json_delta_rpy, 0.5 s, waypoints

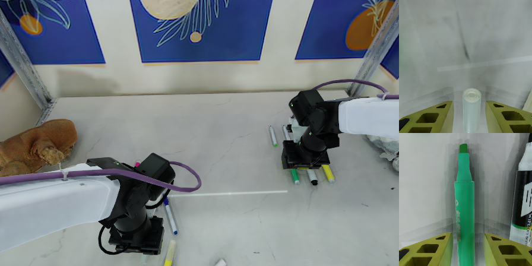R 409 -243 18, 20 -2 -98, -7 -100 1, 26. L 211 152 18, -5 -1 -100, -12 -99 2, 26. Camera 40 38 560, 68 -3 -73, -4 -100 0

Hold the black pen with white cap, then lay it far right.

{"right": {"position": {"x": -81.0, "y": 89.3, "z": 56.3}, "rotation": {"roll": 2.2, "pitch": 2.1, "yaw": -13.4}}, "left": {"position": {"x": 113.5, "y": 47.5, "z": 75.6}, "rotation": {"roll": -26.3, "pitch": 1.2, "yaw": 0.7}, "grip": 0.34}}
